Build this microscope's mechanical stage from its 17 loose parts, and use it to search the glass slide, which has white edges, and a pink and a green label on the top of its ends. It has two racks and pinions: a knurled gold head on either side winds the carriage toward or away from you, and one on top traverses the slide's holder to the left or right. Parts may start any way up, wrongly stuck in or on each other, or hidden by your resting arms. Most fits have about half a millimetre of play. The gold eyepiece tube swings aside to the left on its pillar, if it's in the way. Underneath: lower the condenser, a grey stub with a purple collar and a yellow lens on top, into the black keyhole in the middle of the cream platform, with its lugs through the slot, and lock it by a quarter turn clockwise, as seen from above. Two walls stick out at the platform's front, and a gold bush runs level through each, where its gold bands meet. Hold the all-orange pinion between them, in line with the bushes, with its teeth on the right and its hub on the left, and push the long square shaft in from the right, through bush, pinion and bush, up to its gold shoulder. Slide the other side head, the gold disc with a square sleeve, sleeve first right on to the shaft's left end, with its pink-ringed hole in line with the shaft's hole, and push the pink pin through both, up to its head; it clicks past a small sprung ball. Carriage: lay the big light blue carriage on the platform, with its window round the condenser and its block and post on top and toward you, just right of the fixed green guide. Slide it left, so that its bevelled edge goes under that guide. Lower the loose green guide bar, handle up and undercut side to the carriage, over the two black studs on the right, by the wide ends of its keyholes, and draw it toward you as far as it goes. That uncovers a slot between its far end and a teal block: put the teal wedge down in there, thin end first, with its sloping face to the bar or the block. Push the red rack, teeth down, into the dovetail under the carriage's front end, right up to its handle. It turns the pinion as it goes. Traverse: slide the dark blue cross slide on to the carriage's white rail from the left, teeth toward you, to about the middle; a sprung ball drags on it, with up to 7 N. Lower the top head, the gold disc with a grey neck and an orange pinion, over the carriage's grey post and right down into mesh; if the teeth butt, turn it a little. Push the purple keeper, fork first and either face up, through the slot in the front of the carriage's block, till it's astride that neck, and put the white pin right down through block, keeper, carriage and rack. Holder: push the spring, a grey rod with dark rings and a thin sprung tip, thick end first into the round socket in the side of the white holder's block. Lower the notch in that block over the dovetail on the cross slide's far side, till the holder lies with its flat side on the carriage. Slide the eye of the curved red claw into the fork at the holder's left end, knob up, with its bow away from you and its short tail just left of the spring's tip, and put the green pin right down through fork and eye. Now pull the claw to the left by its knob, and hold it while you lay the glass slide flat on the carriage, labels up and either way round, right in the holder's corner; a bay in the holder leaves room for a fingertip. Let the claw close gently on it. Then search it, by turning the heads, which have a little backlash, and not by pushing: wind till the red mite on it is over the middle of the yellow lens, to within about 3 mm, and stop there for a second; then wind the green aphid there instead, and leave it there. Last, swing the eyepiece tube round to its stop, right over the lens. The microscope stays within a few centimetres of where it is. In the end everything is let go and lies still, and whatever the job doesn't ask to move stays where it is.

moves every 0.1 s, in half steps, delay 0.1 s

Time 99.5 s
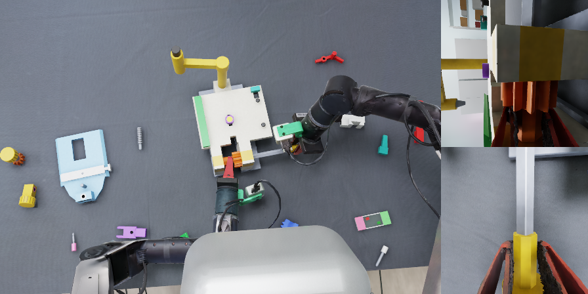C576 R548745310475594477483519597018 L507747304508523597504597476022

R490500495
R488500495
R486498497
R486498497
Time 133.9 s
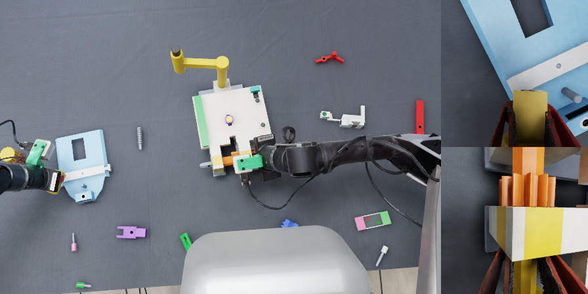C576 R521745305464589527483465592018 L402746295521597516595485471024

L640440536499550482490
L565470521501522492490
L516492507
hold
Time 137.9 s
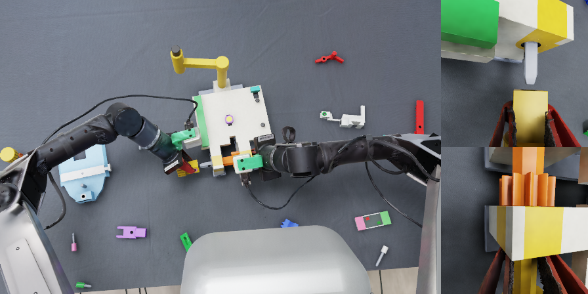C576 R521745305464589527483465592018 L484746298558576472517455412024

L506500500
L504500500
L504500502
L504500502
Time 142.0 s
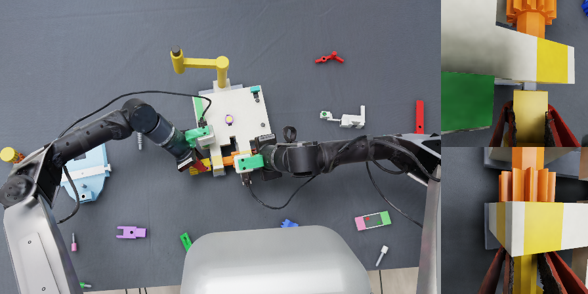C576 R522745306464589527483465592018 L491746299557576470517454413024

L512500503
hold
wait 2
R498500500500500500507
R496500500
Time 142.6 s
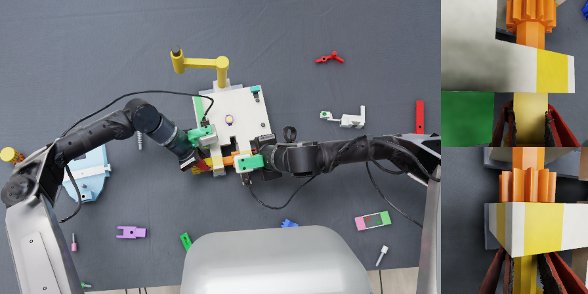C576 R522745306464589527483465592018 L492746300558576471516454413024

R496500500
R496500498
R496500498
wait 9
L500500500502500498532
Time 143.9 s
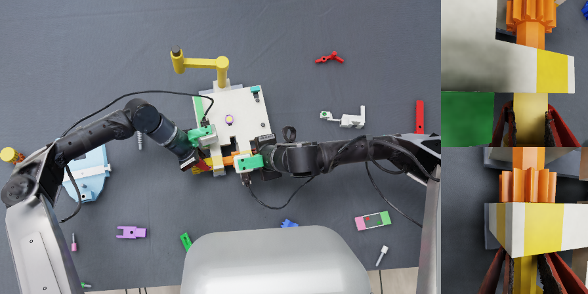C576 R522745306465590527483465592018 L492746300558576471516454413024

L500500500500500498532
R506502500 L490500495498502502520
R506502500 L486500497
R504500498 L486500497
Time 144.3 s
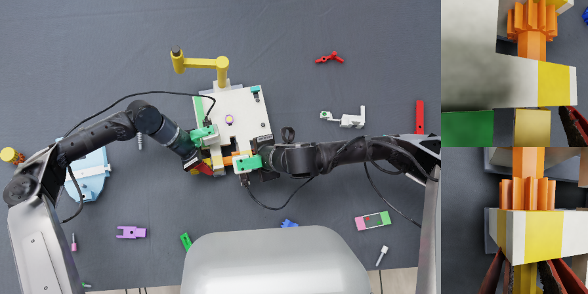C576 R521745305464589527482465592018 L494746300559575472517454413055

R506500500 L488500499
R506500502 L492498499
R506502502 L488490503
R504500500 L481482507
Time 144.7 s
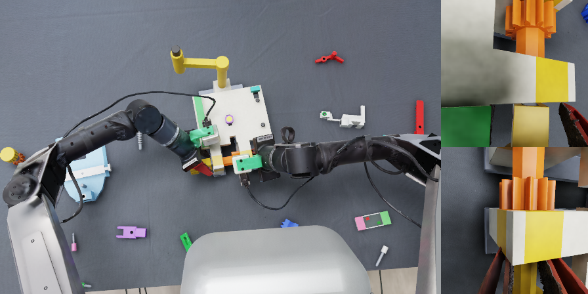C576 R521745305464589527483465592018 L494746300559576471516454413055

R504500500 L479476511
R504500502 L479474511
R504502502 L479474511
L479474509
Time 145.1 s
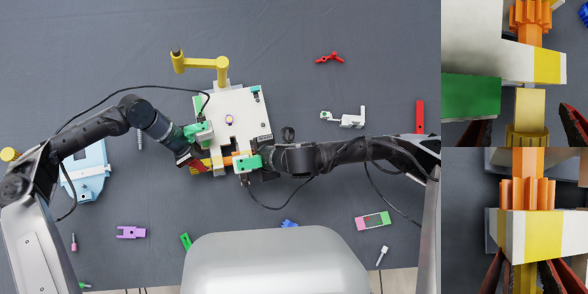C576 R521745305464589527483465592018 L490741302558576471517454413055

L481476509500500502500
L488486503
L496494502
hold
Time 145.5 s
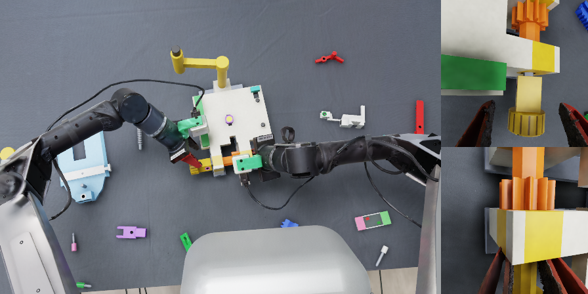C576 R521745305464589527483465592018 L487738303558577472517455412055

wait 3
L498498496500498496500
L489498489501494490500
L473496480501486480500
L456496471502476472500
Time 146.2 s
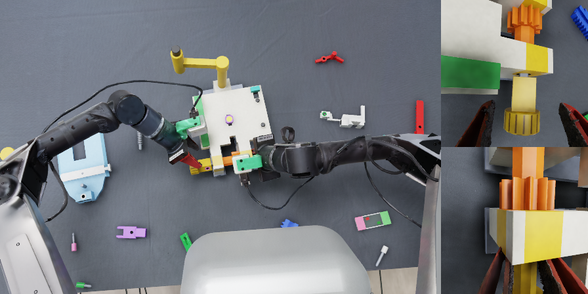C576 R521745305464589527483465592018 L487737302562573474516455412055

L439494462504466470500
L425488459504460470500
L415482456506456474500
L411478458506454478500
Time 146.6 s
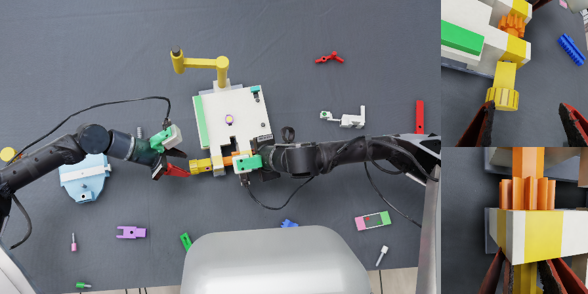C576 R521745305464589527483465592018 L479732296581558492524455414055

L413476458503456482500
L420480464503460488500
L436484471502468494500
L457492479500480498500
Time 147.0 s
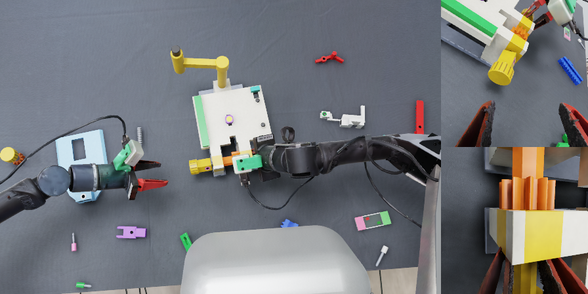C576 R521745305464589527483465592018 L465726290586547518541454421055

L479500488500490500500
L494502494
L500502496
hold
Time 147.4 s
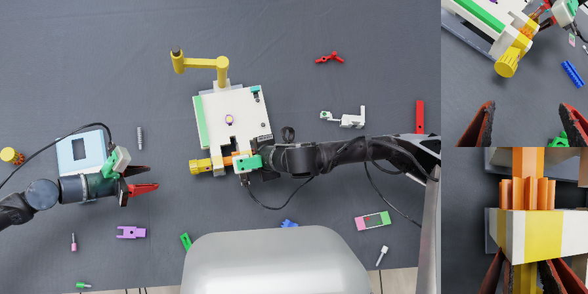C576 R521745305464589527483465592018 L461725288585547523546454424055

hold
L502504498
hold
hold
L500506500500496498500
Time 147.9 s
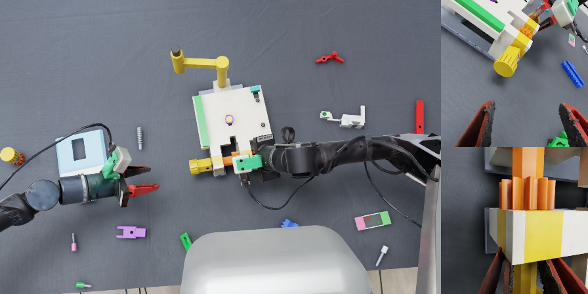C576 R521745305464589527483465592018 L462725288585547524546454424055

L498514498500492498500
L496524494500486498500
L493530491500482500500
L487538487500478500500
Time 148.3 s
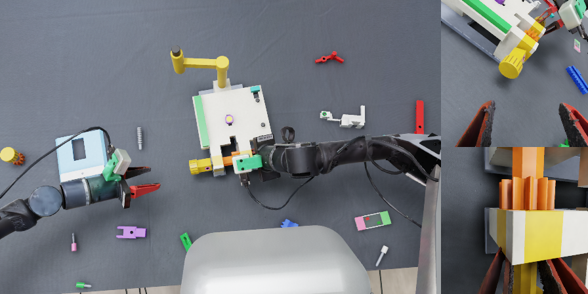C576 R521745305464589527483465592018 L461728289583545532552455428055

L483542483500476500500
L478548476500472502500
L472550472500470502500
L466552466498468504500
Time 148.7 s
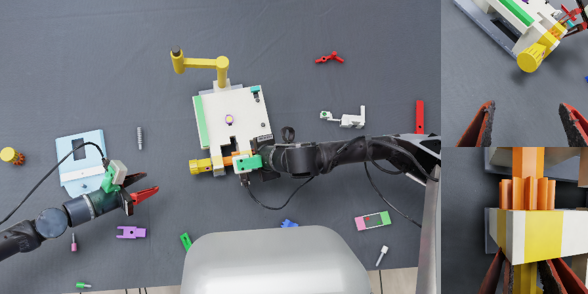C576 R521745305464589527483465592018 L458735287577544547564456437055

L459552461498466506500
L453550455497464508500
L446548446495462510500
L440544440495462514500
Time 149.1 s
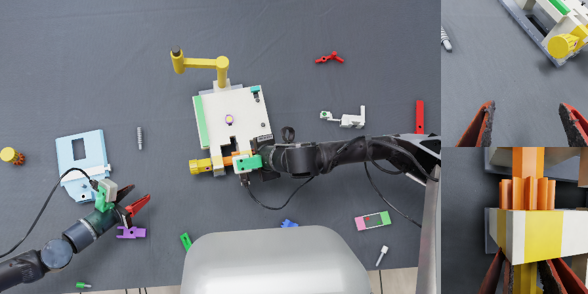C576 R521745305464589527483465592018 L449744281558546567581460458055

L436540433495464516500
L433536429495464516500
L429530425495466518500
L429522421493468520500
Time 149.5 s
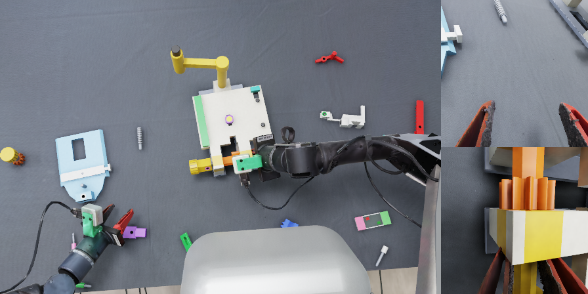C576 R521745305464589527483465592018 L437749272536551578592468479055

L427516419492468522500
L429508419492470522500
L435504421492474522500
L439498426493476520500
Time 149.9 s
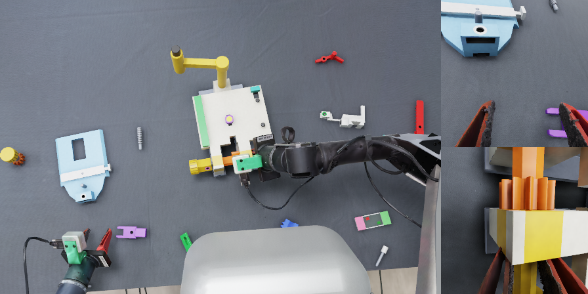C576 R521745305464589527483465592018 L423751259509557582598482502055

L443494432493478520500
L450492438493482518500
L460490447495486516500
L467490456495488514500
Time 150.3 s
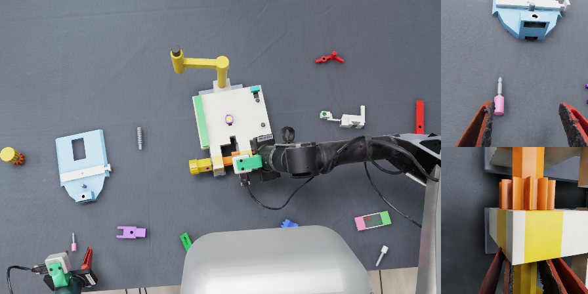C576 R521745305464589527483465592018 L411749246487559580598496518055

L476492466495492510500
L485496479498496506500
L493498491
hold
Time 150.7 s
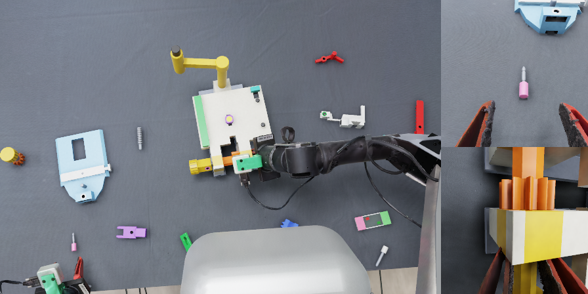C576 R521745305464589527483465592018 L408748242482560578597500523055

hold
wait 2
L495524516
L491572549502502500500
L491584568
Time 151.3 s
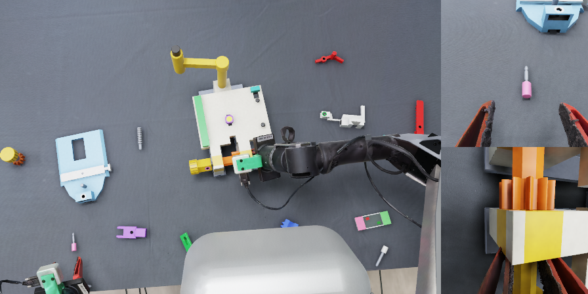C576 R521745305464589527483465592018 L407751243481560578598502522055

L504548552
L508512527
L503504508
L500502504
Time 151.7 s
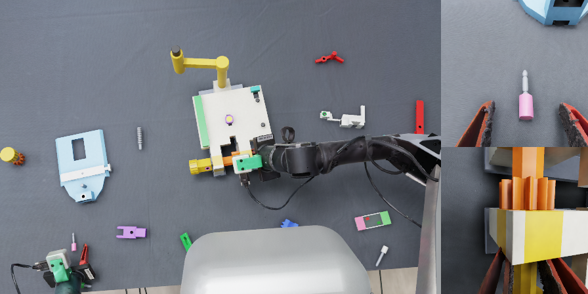C576 R521745305464589527483465592018 L407759250482559579598501521055

L498502504
L498502504
hold
hold
hold
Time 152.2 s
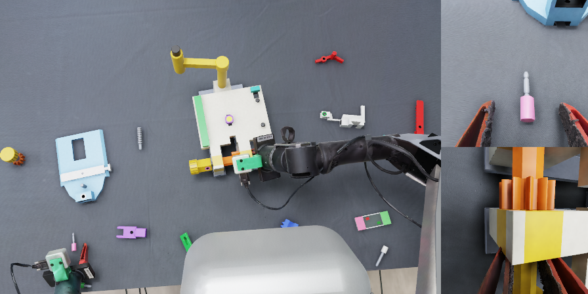C576 R521745305464589527483465592018 L406759250482559579598501521055

L500500500500500500460
L500500500500500500460
L500500500500502500460
L500500500500502500478
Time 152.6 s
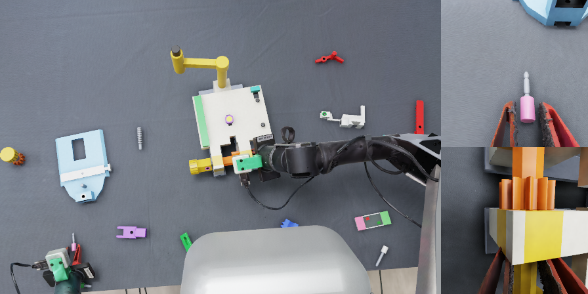C576 R521745305464589527483465592018 L407759250482559579598501521016

L500500500500500502491
L500500500500500502491
L500500500500500500491
L500488500
L500476500
L500468500
L496464500
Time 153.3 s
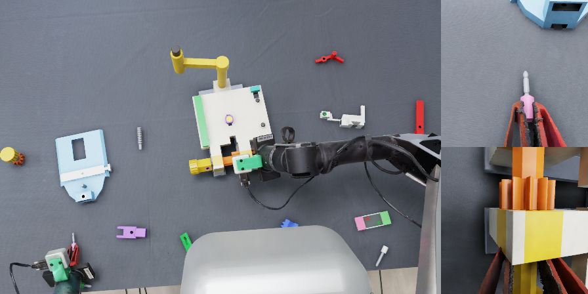C576 R521745305464589527483465592018 L407757250483559579598500521010

L496464500
L496474500
L498488500
L500496500
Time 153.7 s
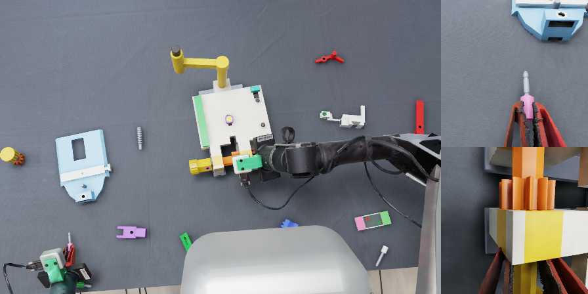C576 R521745305464589527483465592018 L406752250483559579598501521010

hold
hold
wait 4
L510498507502496494491
L534498528506488476491
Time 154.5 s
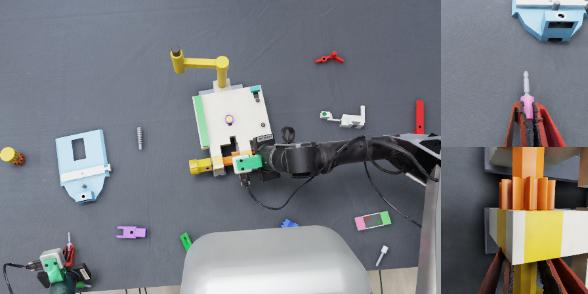C576 R521745305464589527483465592018 L406752251482559579598501522010

L572496555509478455491
L616488584513474433491
L651470605514472417491
L674448616514476409491
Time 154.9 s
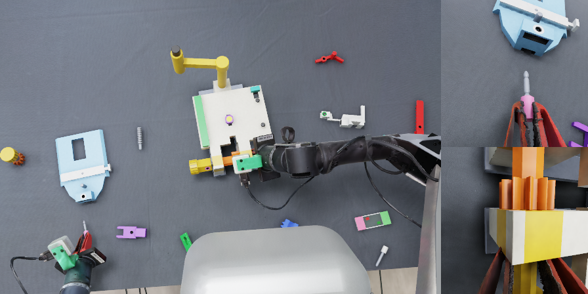C576 R521745305464589527483465592018 L420751260489561578587468537010

L688426615513482405491
L691408602509488406491
L681398581504496416491
L658398559501504430491
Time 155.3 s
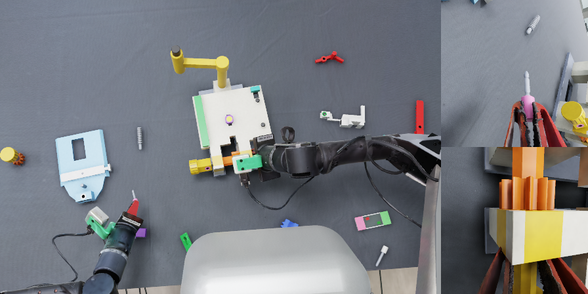C576 R521745305464589527483465592018 L452738278515557580544423547010

L622414539500506448491
L577442521502506468491
L537472511503504486491
L514492503
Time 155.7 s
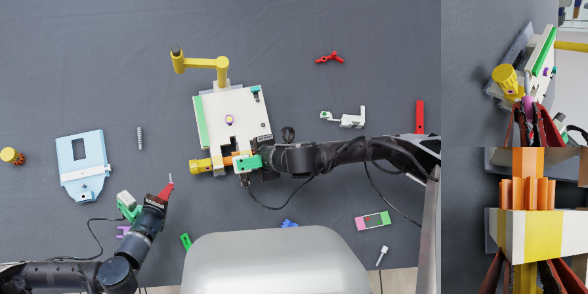C576 R521745305464589527483465592018 L471725285533550580520414546010

L506498500
hold
hold
L514508503
L544530507
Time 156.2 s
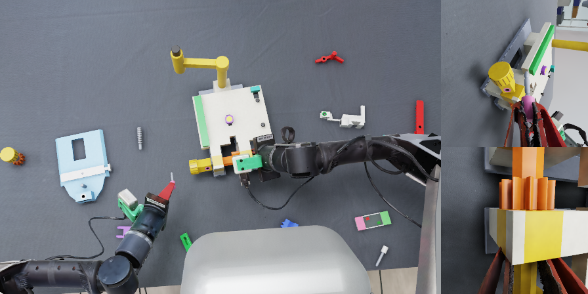C576 R521745305464589527483465592018 L473725285534550580519413546010

L581554512
L614564506
L623554496
L597534491
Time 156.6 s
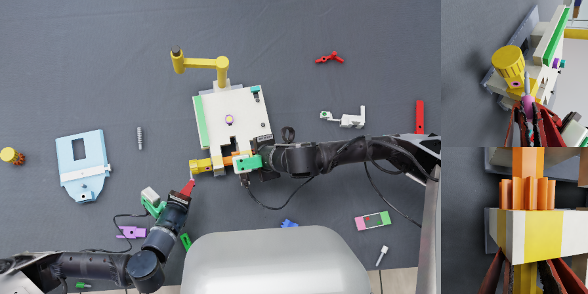C576 R521745305464589527483465592018 L485734288533550580519413546010

L551516491
L516508495
L498506500
L496506500
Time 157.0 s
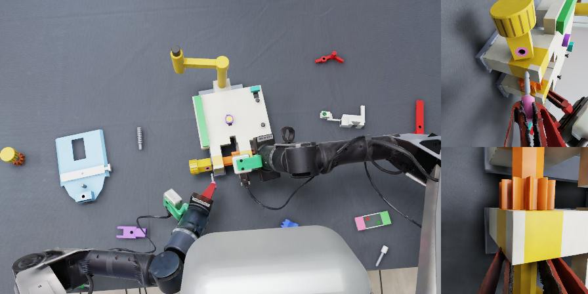C576 R521745305464589527483465592018 L495736287536550579517413546010

L496506500
L496506500
L498504500
L498504500
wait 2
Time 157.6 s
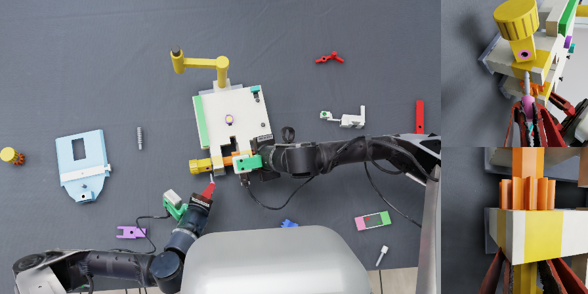C576 R521745305464589527483465592018 L495737287535550579518413546010

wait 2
L498502506
L491510517502500498491
L488510523504500496491
L487506517
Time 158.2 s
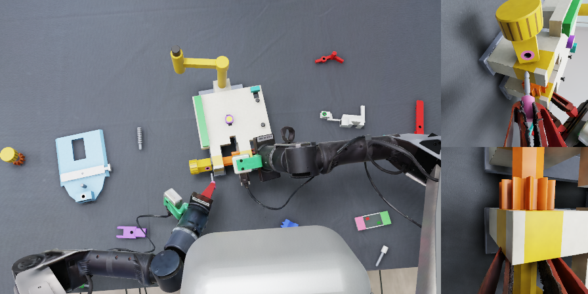C576 R521745305464589527483465592018 L495739288536549579518413546010

L493498510
L500496504
L500496504
L500496504
L500496504
L500496504
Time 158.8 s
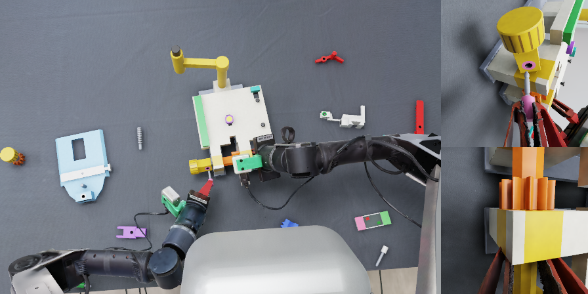C576 R521745305464589527483465592018 L493739289535548580517412545010

hold
hold
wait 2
L500502502
L498504502
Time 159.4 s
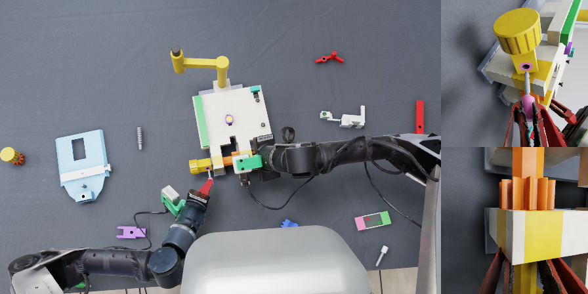C576 R521745305464589527483465592018 L493739290535548580517412545010

L498504502502500500491
L498504504
L498506504
L498506502
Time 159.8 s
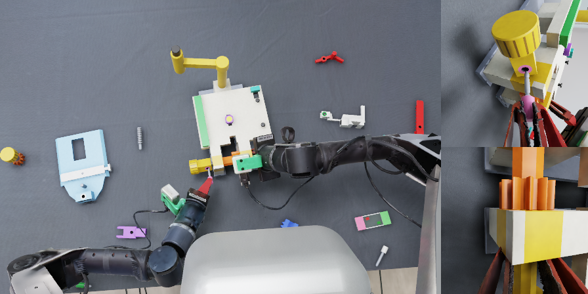C576 R521745305464589527483465592018 L493739290536547581517412544010

L500504504
L500504504
L500502504
L500502504
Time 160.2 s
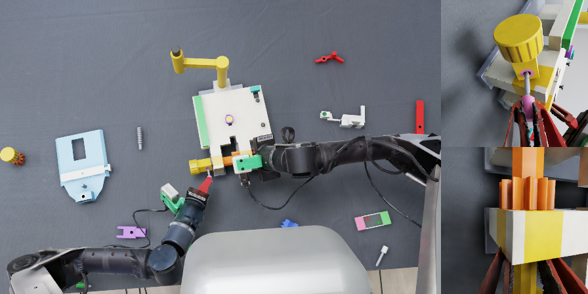C576 R521745305464589527483465592018 L493740291535547581517412544010

L500502504
L500502506498500498491
L500502506
L500502506
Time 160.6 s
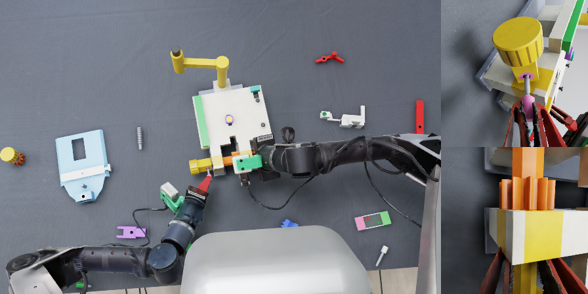C576 R521745305464589527483465592018 L493740292536547581516412544010

hold
hold
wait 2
L500502506500500500505
L499504508
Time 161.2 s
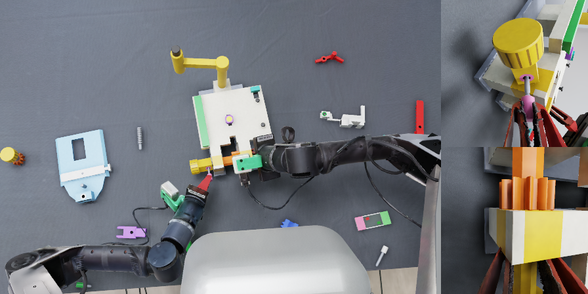C576 R521745305464589527483465592018 L493740293536547580516412544010

L499504508
L497504508
L497504508
L499504508
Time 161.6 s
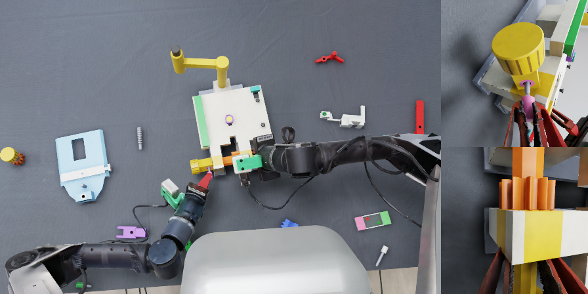C576 R521745305464589527483465592018 L493741294537547580516412544010

L500502504
L500502504
L500502504
L500502504
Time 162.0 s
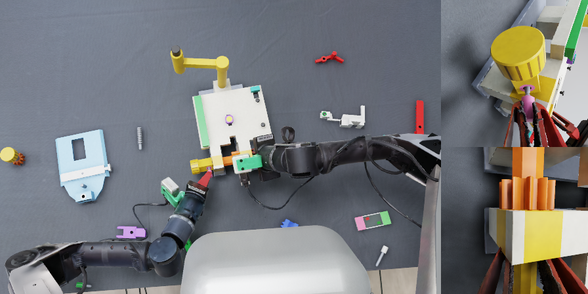C576 R521745305464589527483465592018 L493741295536547580516412544010

L500502504
L500502504
L500502506
L500502506
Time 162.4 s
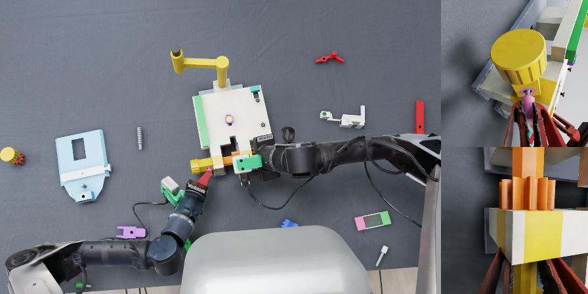C576 R521745305464589527483465592018 L493742296536547580516412544010

L500502506
L500502506
L500502506
L500502504
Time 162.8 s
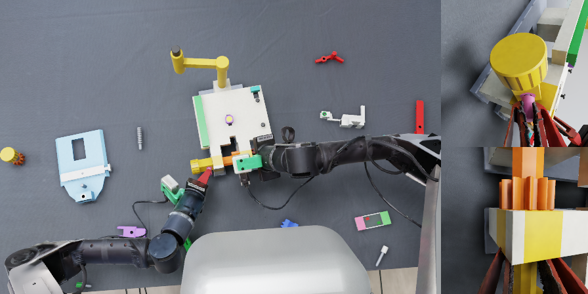C576 R521745305464589527483465592018 L492742297536547580516412544010

hold
hold
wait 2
L498502502500500500540
L498502502500500500540
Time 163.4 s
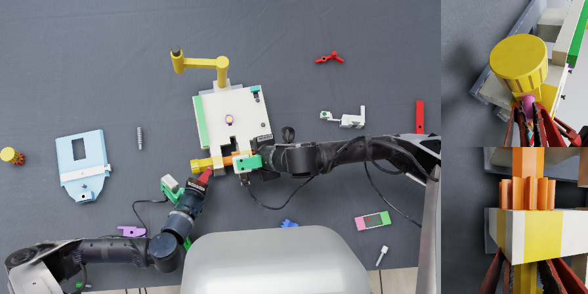C576 R521745305464589527483465592018 L492742297536547580516412544016

L502498498500500500533
L502498496500500498514
L502498496
hold
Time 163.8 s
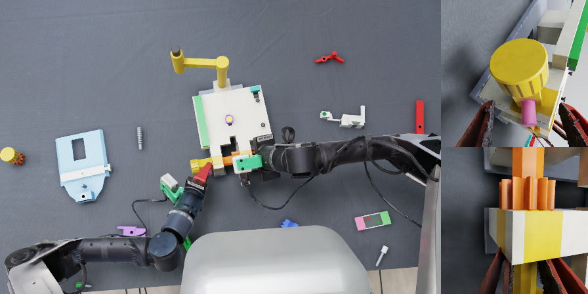C576 R521745305464589527483465592018 L492743298536547581516412544055

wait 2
L497494490
L493490479
L490486473
L488488473
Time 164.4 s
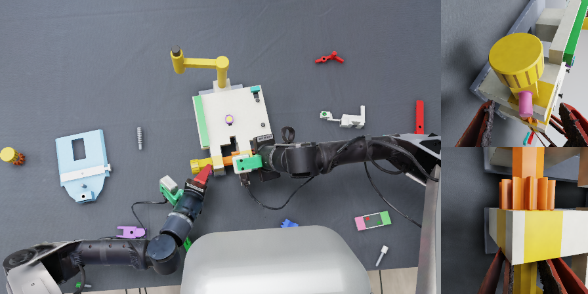C576 R521745305464589527483465592018 L492741295537547580515412545055

L488488477500500502500
L489492479
L489486481
L491478483
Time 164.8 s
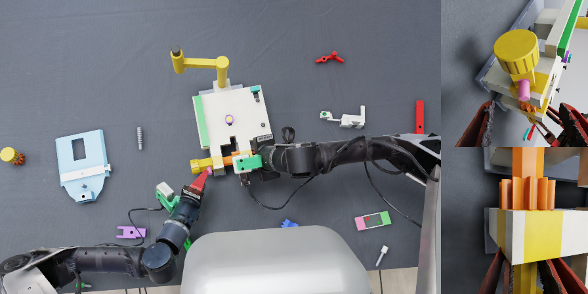C576 R521745305464589527483465592018 L490738291536547580515412545055

L491474485
L495482492
L496480498
L498474500
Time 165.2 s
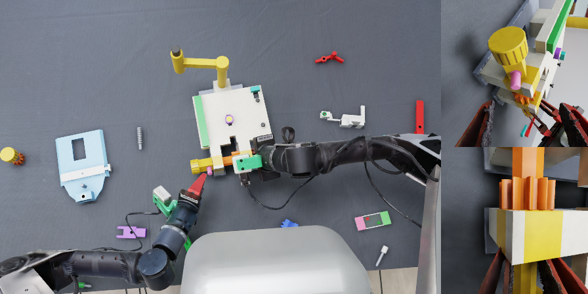C576 R521745305464589527483465592018 L489735289536547580515412545055

L500466502
L500472504
L500484504
L500494502
